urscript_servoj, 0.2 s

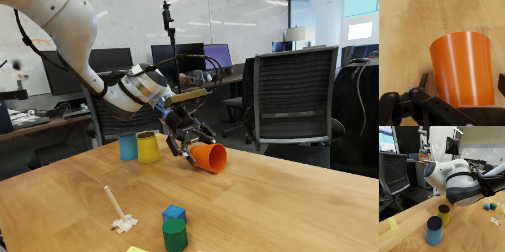R joints 18 56 -6 -79 -46 113 -50, 692 -12 30, 1 -74 -67, -100 -1 0, 88. Camera 299 -441 291, 60 75 -27, 75 -65 -12
servoj([0.3063, 0.9758, -0.1042, -1.3724, -0.8017, 1.9694, -0.8724])
rq_move(0)

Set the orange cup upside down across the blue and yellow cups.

servoj([0.3027, 0.9778, -0.1001, -1.3651, -0.7933, 1.9622, -0.8787])
rq_move(115)
